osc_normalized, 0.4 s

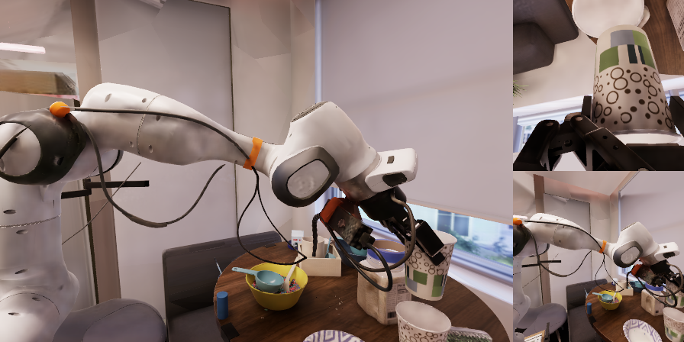R 679 -282 236, 62 -20 -76, 35 93 5, 74. Camera 203 -564 437, 42 90 -10, 90 -43 -2

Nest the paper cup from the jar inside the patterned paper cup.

[-0.028, -0.022, -0.267, -0.004, -0.007, -0.006, -0.70]
